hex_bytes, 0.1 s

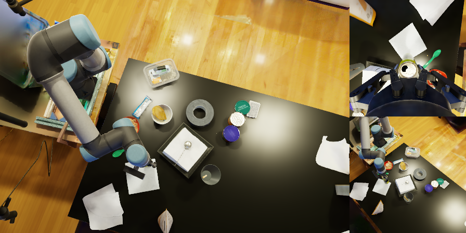R -142 1227 102, -1 100 0, -92 -1 40, 53. Camera 1405, 0 97 26, 100 0 0

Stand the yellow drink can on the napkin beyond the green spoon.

78A84C8028018017D8D72
